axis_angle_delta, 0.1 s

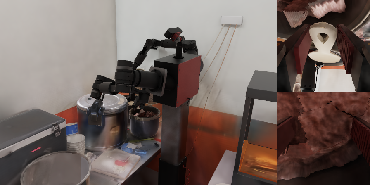R 551 -341 101, 12 -21 -97, 74 -63 23, 67. L 336 -116 229, 55 -46 -70, 55 83 -12, 32. Camera -763 1386 1045, 55 -76 -34, -81 -59 0

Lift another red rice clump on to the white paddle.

right position: -0.3 0.2 0.0; rotation: -0.09 0.97 -0.23 2.2; gripper: 6.8
left position: 0.0 0.0 0.0; rotation: 0.32 -0.93 -0.21 0.1; gripper: 0.0
